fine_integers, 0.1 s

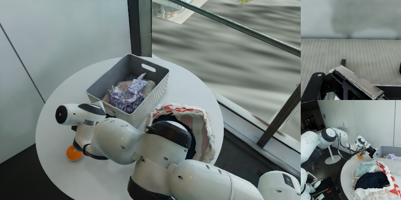R 760 173 60, 31 -57 -76, 89 46 1, 88. Camera 60 336 969, 56 -33 -76, -51 -86 0
76018,17274,5987,13002,21213,-4644,8758

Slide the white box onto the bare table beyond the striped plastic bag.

77038,13281,6869,12840,21101,-4870,8730
